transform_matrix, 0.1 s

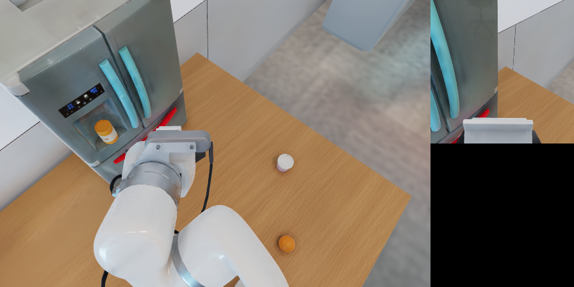R 383 -128 468, 52 -56 -64, -73 -68 1, 41. Camera 158 -2 952, 29 -33 -90, -74 -68 1
matrix: 0.442 -0.732 0.519 0.383 -0.466 -0.681 -0.564 -0.128 0.766 0.007 -0.642 0.468; gripper: 0.041

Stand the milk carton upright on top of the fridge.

matrix: 0.500 -0.626 0.599 0.411 -0.404 -0.780 -0.478 -0.115 0.766 -0.003 -0.643 0.502; gripper: 0.000
